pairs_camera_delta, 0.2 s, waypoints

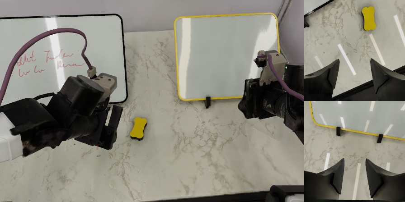R 267 5 705, -21 -26 94, 97 -19 16, 43. L -127 79 648, 25 0 97, 93 27 -24, 65. Camera 695, 0 -61 -80

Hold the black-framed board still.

R: position x=+0 y=+0 z=+0 rotation rx=+0.1 ry=+0.0 rz=+0.0 grip=+1 | L: position x=-1 y=+0 z=+5 rotation rx=+2.0 ry=+0.6 rz=+2.0 grip=+1
